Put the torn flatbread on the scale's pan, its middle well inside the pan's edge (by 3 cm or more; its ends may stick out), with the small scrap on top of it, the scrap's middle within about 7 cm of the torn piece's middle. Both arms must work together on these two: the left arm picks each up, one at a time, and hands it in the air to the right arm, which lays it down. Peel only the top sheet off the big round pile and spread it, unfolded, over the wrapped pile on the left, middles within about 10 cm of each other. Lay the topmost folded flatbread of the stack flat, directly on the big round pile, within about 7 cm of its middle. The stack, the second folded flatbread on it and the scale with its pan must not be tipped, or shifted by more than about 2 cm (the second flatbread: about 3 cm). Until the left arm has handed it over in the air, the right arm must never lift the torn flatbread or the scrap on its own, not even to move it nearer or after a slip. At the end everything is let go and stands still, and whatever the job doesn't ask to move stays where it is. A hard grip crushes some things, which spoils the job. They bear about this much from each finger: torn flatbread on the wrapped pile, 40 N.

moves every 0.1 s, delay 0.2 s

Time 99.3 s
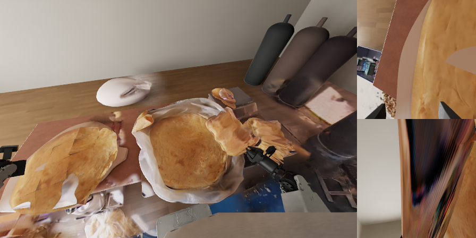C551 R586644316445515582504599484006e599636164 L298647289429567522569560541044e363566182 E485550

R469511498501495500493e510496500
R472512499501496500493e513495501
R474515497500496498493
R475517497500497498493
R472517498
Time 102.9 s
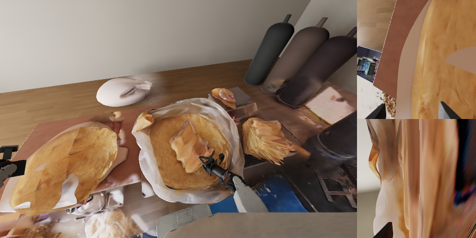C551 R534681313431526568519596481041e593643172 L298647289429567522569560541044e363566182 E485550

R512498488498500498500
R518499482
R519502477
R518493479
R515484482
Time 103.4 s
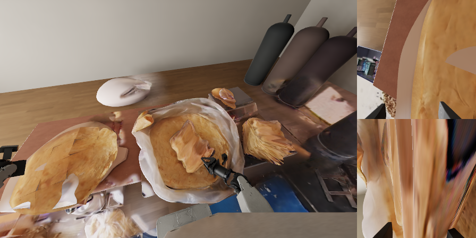C551 R538680309435539565528592472041e593641168 L298647289429567522569560541044e363566182 E485550

R510464487
R507451490
R503464494
R501489496
R501507496
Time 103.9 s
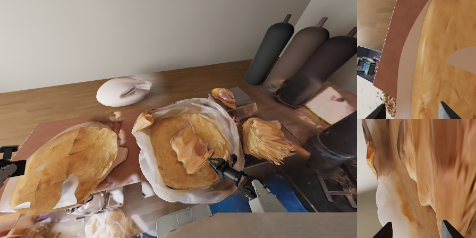C551 R544664304435539565528592473041e597635161 L298647289429567522569560541044e363566182 E485550

R501506496
R501504496
R501503498
hold
hold
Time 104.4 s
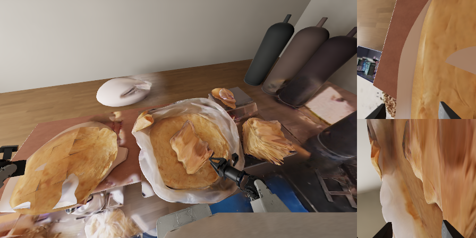C551 R544663303435540564528592472041e597635161 L298647289429567522569560541044e363566182 E485550

hold
hold
hold
hold
hold
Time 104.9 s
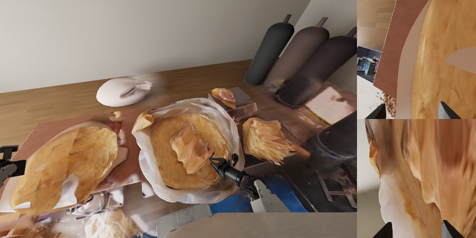C551 R544664303435540564529592472041e597635160 L298647289429567522569560541044e363566182 E485550

hold
hold
hold
hold
hold
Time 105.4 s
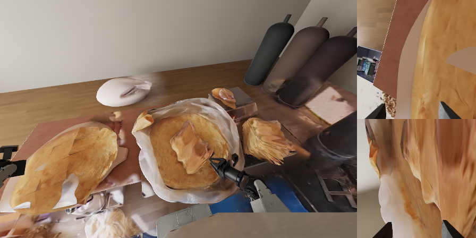C551 R544664303435540564529592472041e597635160 L298647289429567522569560541044e363566182 E485550

hold
hold
hold
hold
hold
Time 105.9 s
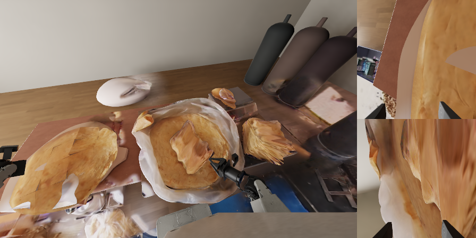C551 R544664303435540564529592472041e597635160 L298647289429567522569560541044e363566182 E485550

done
